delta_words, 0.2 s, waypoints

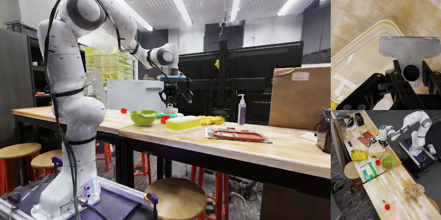R 28 104 936, 0 100 1, -100 0 -1, 33. Camera 239, 0 13 99, 100 -1 0

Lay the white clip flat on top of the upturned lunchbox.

R right 45 down 1 away 31 tipnear 1 ccw 18 close 33
